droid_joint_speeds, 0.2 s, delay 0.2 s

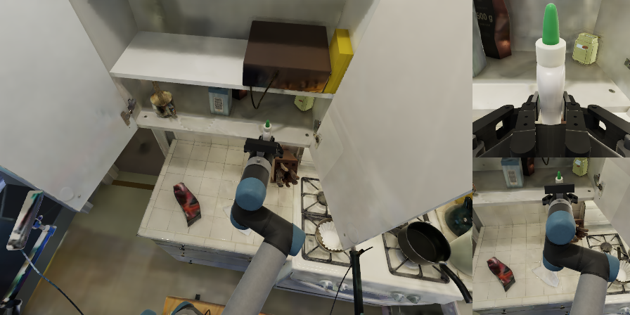R joints -205 -93 92 -157 -74 -11, 653 -78 539, 93 -12 -35, -10 -99 8, 26. Camera 155 -43 1186, 53 8 -84, 15 -99 0

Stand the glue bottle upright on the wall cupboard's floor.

[-0.01, 0.38, -0.51, 0.27, 0.07, 0.00, 1.00]
